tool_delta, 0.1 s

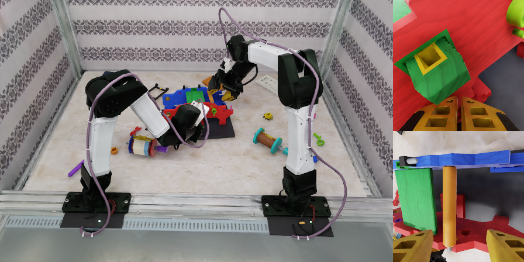R 78 685 916, -49 86 15, 87 49 6, 47. L -6 774 865, 28 45 84, 84 31 -45, 0. Camera 820, 0 69 73, 100 0 0

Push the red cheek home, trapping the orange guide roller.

R495494483501500500499 L505498502500502498500
